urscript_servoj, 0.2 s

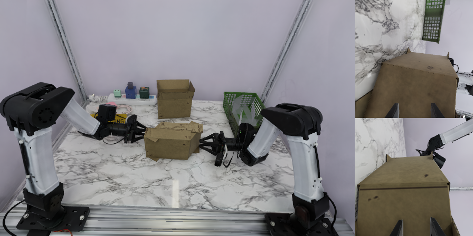R joints 26 126 37 84 -63 -91, 285 -97 87, 2 100 -5, 5 5 100, 29. L joints -16 110 42 35 60 -64, 338 153 88, 18 -94 -28, 11 -26 96, 33. Camera -207 31 640, 77 -2 -64, 1 -100 5
servoj([0.4494, 2.2076, 0.6457, 1.4676, -1.1048, -1.5936]) # right
rq_move(173) # right
servoj([-0.2725, 1.9232, 0.7342, 0.6051, 1.0410, -1.1209]) # left
rq_move(163) # left

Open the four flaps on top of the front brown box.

servoj([0.3714, 2.1042, 0.6654, 1.3493, -1.2095, -1.6285]) # right
servoj([-0.2092, 1.8536, 0.6899, 0.5945, 1.1527, -1.0750]) # left
rq_move(164) # left
